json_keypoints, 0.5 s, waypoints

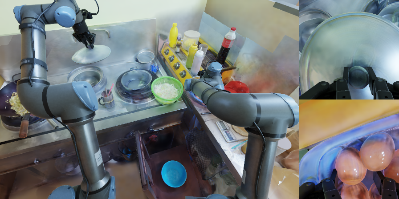R 753 -377 27, 22 8 -97, 0 -100 -9, 55. L 772 366 392, 24 -4 -97, -17 -99 0, 30. Camera -72 -43 859, 67 3 -74, 5 -100 0
{"right": {"points": [726.1, -386.6, 143.1, 752.5, -339.2, 29.7, 752.6, -413.9, 23.3]}, "left": {"points": [743.2, 371.2, 508.8, 767.5, 341.5, 392.4, 776.0, 390.5, 392.3]}}

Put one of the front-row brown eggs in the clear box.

{"right": {"points": [726.1, -387.3, 143.1, 752.5, -354.3, 28.6, 752.6, -398.9, 24.5]}, "left": {"points": [743.1, 371.3, 508.8, 769.9, 356.1, 392.4, 773.4, 376.0, 392.3]}}
